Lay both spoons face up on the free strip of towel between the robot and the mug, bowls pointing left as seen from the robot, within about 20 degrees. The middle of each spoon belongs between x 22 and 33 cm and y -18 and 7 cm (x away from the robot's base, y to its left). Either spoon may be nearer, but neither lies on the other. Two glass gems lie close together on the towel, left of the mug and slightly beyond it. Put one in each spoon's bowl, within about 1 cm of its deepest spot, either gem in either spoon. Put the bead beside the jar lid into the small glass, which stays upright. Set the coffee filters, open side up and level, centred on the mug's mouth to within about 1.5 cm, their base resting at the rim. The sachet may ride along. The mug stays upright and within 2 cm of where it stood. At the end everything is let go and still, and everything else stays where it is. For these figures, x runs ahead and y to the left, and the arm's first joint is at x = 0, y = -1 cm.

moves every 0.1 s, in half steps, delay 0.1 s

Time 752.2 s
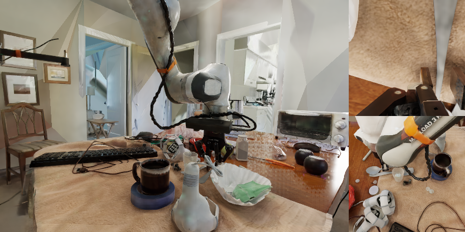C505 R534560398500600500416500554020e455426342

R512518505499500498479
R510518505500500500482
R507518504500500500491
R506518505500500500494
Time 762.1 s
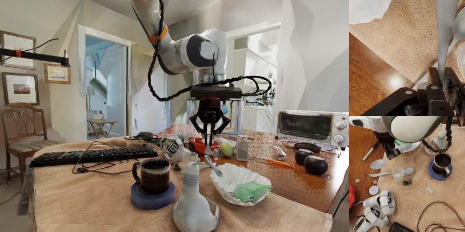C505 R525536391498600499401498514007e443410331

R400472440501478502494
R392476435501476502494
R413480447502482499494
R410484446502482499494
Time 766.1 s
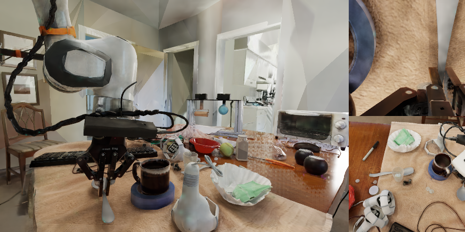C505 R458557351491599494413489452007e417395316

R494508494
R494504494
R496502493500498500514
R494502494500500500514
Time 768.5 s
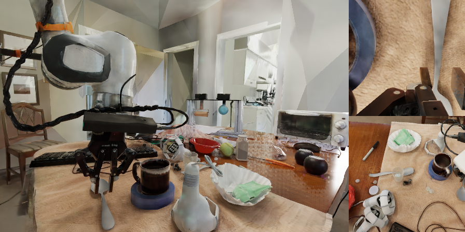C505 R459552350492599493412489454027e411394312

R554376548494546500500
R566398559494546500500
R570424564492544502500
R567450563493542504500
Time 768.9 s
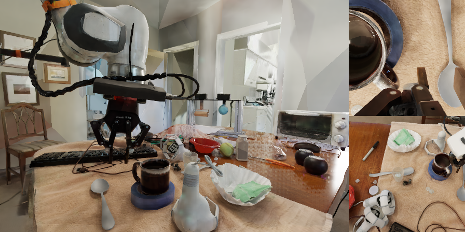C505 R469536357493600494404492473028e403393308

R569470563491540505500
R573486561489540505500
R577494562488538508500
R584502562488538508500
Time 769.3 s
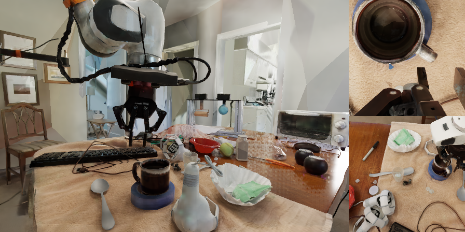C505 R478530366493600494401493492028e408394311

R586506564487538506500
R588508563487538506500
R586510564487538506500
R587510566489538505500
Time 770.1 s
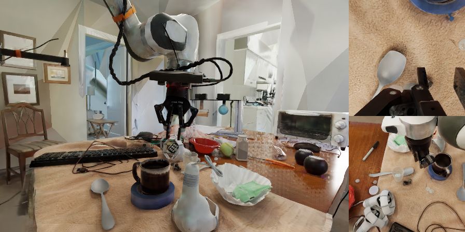C505 R502530383492599491404495527028e429401324

R585524566487536504500
R586528568489538503500
R585532566489538503500
R582542563489538503500
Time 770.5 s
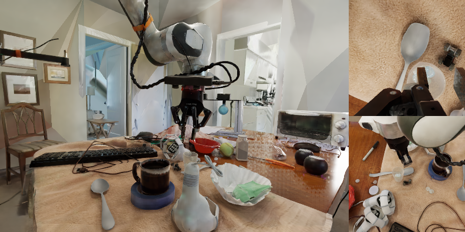C505 R514532392491599490410496544028e439408331

R576550558487536504500
R568552550486532502500
R547542536489522503500
R535542527490520503500
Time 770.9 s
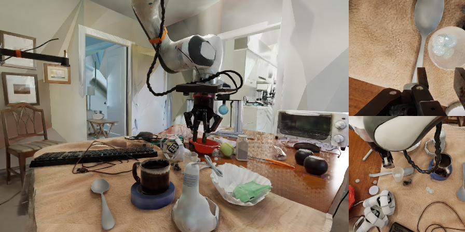C505 R523537399490599489418498557028e447416337

R525538520490518503500
R521536514490518503500
R516530510492514502500
R511530507492512502500
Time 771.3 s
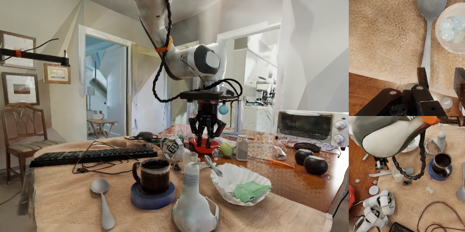C505 R526542402489599488422499562028e451421341

R506526505493510504500
R505526503493508504500
R503524503493508504500
R502526501495506504500
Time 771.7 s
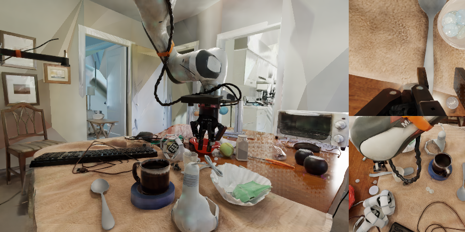C505 R527545403489599488424499565028e452423342

R502526499495506504500
R500522500494504502500
R502516501494504502500
R503512503
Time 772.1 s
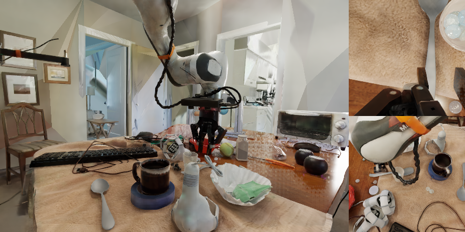C505 R527547402488598487424500565028e453425343

R503510503
R502510501
R502510501
R502508501
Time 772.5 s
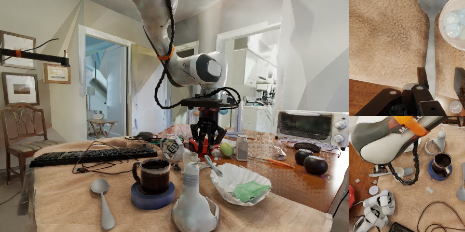C505 R527548403488598486425500566028e454425343

R500506500
hold
hold
hold
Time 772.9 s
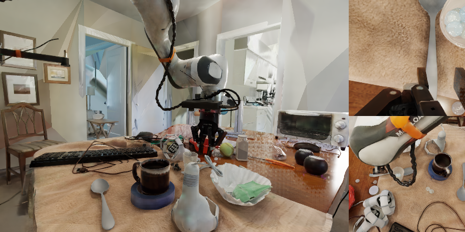C505 R527549403487598485425501566028e454427344

R499496498
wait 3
R497512497
R496526495
R496544493
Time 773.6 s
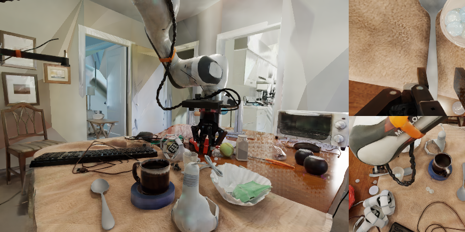C505 R527549403487598485425501566028e455427344

R496556493
R498556494
R499548498
R502536501505498496500
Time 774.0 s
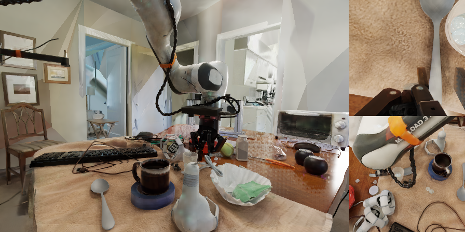C505 R526556401486598483425500566028e456430345

R502524501505498496500
R503518503505498496500
R502518501505498496500
R502518501505498496500
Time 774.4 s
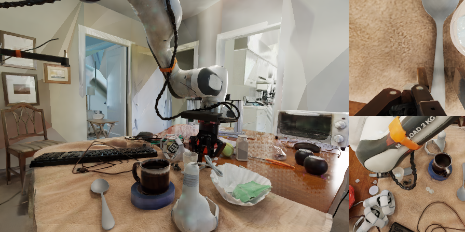C505 R526558401486598483425500566028e457431346

R502518501505498496500
R502518501505498496500
R502516501505498496500
R502514501505498496473
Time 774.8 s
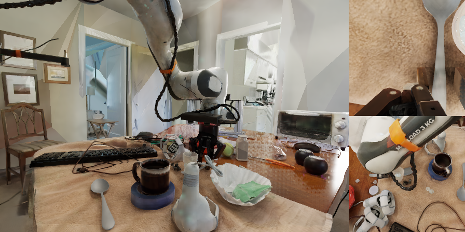C505 R526560401486598484425500566028e457432346

R502510501505498496473
R502508501505498496476
R502508501505498496485
R502508501505498496488
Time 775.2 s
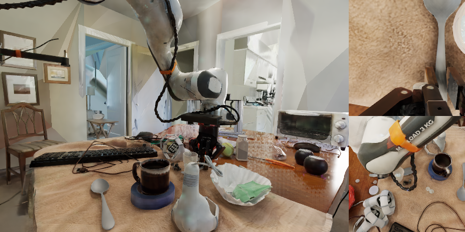C505 R526560401486598484425500566013e457432346

R500508500504498499488
R499508498504498499488
R498508499
R497506497
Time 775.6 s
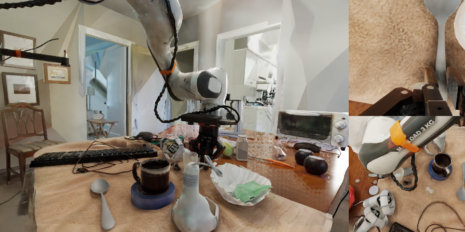C505 R527560402487598485425501566013e457432346

R497506497
R497506497
R501494496
R504480493
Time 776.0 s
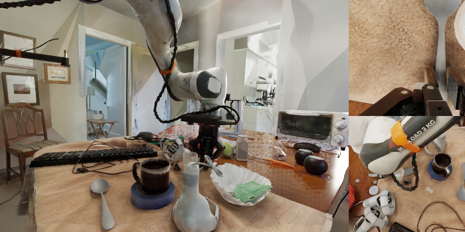C505 R527560402488598485425501566013e457431345

R512450484502504501490
R520420477501506502490
R520392469501514502490
R510372464499522504490
R493378464500524506490
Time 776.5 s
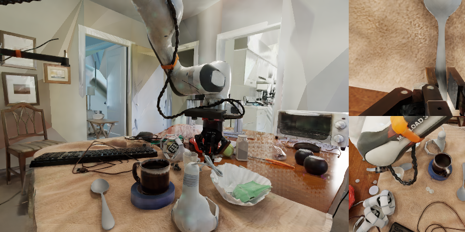C505 R532551398490599486427502569013e456427343

R478392469500526506490
R467416474500522508490
R461436476500520508490
R463456482500514508490
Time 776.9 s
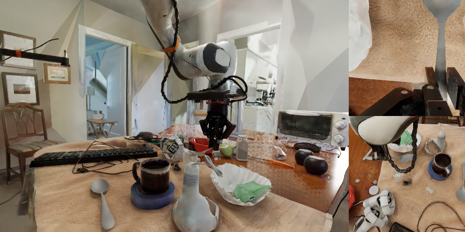C505 R533539395489599488434502575013e453422339

R467468487499510509490
R470476492499508509490
R475478493500506508490
R475478495500506508490
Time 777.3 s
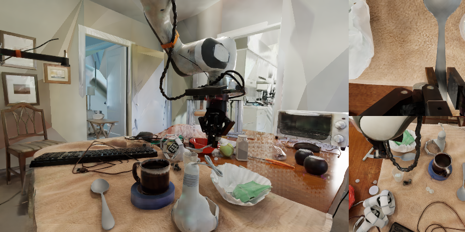C505 R531538394489599488435502576013e451419338

R478478496500506508490
R482478497500506506490
R487484498
R493492498
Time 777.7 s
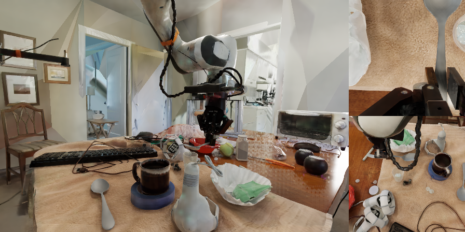C505 R529535394486598488437500578013e450419338

hold
R500504500
R501504502
R501504504
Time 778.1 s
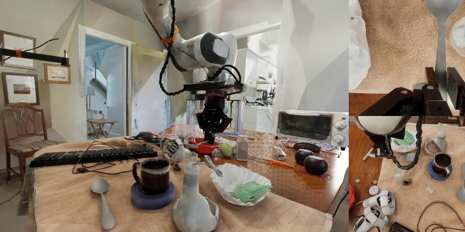C505 R528535393485598488438500578013e450418337

R503502503
R503502503
R503502503
R503502503
R503502503
R503502503
R503502503
R505502503
R491496492500506500490
R480490483500514500490
R458482465498526499490
R436470448498536499490
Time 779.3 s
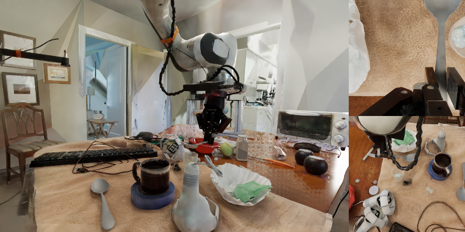C505 R527535392484598488442500582013e449416336

R437468450499532498490
R431464444499534496490
R426466437499538496490
R432474441499534496490
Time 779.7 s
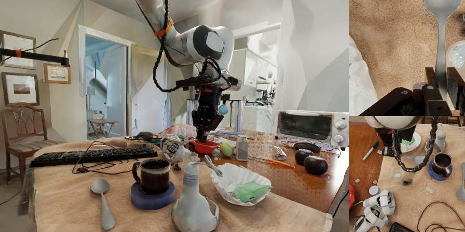C505 R517531385481597489460502591013e442410332

R427476439499538496490
R422478436498540494490
R431482444498536494490
R425484439498536494490
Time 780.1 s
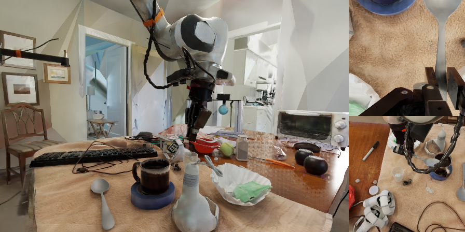C505 R509529378479597490475504597013e436404327

R423484438499540496490
R431488446501536496490
R426488443501538496490
R423490440499540496490
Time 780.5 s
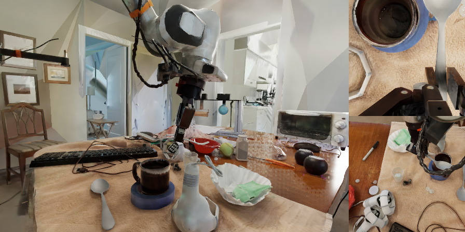C505 R500528370477597492493506600013e428400321

R431492446499534496490
R429494444499536496490
R426498443499540496490
R434498449499536496490
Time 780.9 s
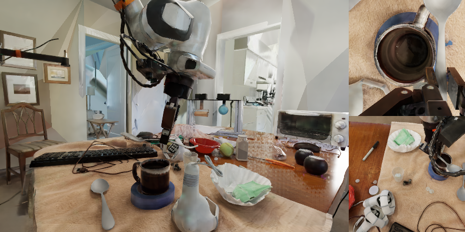C505 R490528363475597493512510599013e421396316

R429500444499538496490
R426502443499540496490
R436502448499536496490
R433506445499538496490
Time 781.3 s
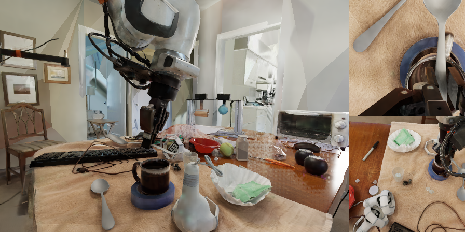C505 R481530355474596495530513595013e414394311

R431510444499540496490
R437510452499536496490
R434518449499538496490
R434524449499540496490
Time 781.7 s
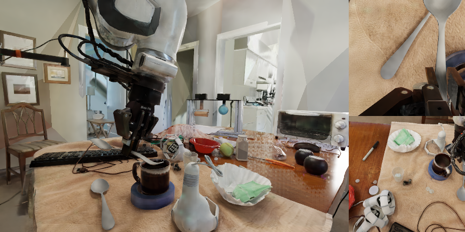C505 R470533347472596497549517586013e406393306

R442522455499536498490
R442532455499538498490
R445542456498540499490
R453540464498536499490
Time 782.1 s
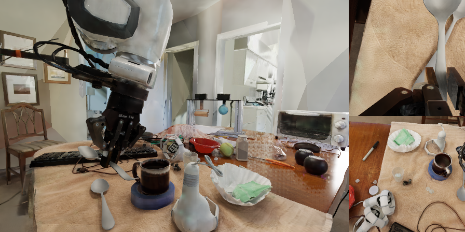C505 R463537341471596499562520576013e403393304

R458554467498536499490
R465558473498536499490
R472562477496534499490
R480562483496528499490
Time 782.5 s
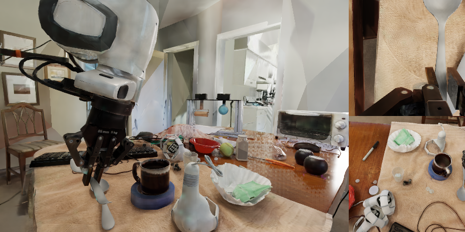C505 R457545336470596502574522564013e403393304

R490558488496522501490
R498552492498516501490
R500546494498512501490
R503534495498508501490
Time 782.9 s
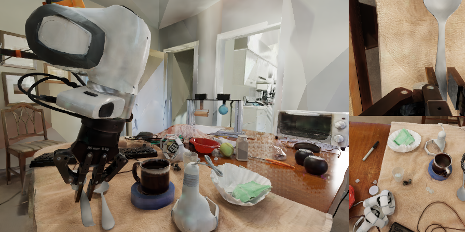C505 R455551335470595503580523556013e409394307

R503528497
R506524498
R507524502
R507522502
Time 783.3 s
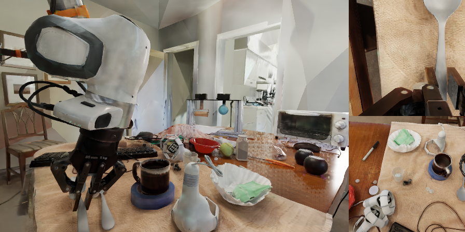C505 R454555334470595503581524553013e413394309

R507522502
R507524504
R508518506
R508514506
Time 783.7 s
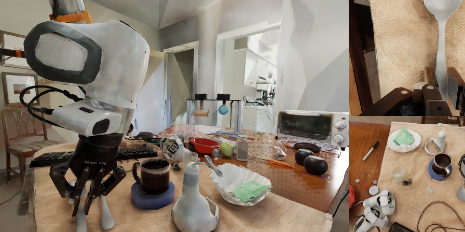C505 R454557334470595503582525552013e416395310

R509510508
R511508507
R511506509503496497516
R508506506504496499516
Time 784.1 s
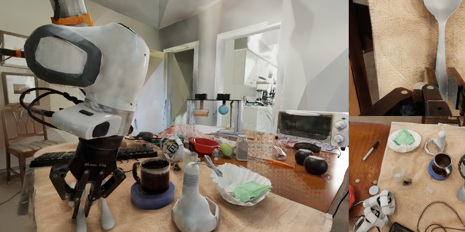C505 R454557335470595503581524553017e417395311

R505504503502498499515
R504504499500500500507
hold
hold
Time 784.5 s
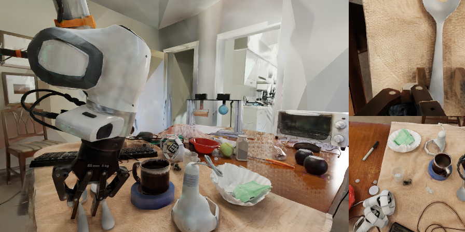C505 R455558335470595503581523554029e418395312

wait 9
R502490499
R504480499
R504466499
R502452499
